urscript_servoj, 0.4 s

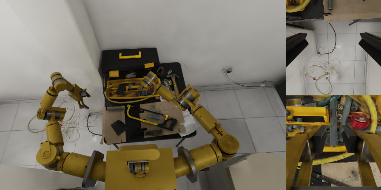R joints -14 99 43 -36 24 87 47, 599 -50 113, 43 0 -90, 2 -100 1, 28. L joints 9 52 -45 -84 -84 119 33, 460 387 194, -1 -21 -98, -100 2 0, 90. Camera -102 -21 1358, 46 -1 -89, -6 -100 -1
servoj([-0.2422, 1.7282, 0.7580, -0.6335, 0.4250, 1.5098, 0.8121]) # right
rq_move(176) # right
servoj([0.1488, 0.9000, -0.7783, -1.4702, -1.4742, 2.0780, 0.5712]) # left
rq_move(4) # left

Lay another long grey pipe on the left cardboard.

servoj([-0.2548, 1.7300, 0.7550, -0.6218, 0.4242, 1.4885, 0.8209]) # right
rq_move(172) # right
servoj([0.1520, 0.9048, -0.7756, -1.4710, -1.4728, 2.0752, 0.5708]) # left
rq_move(0) # left
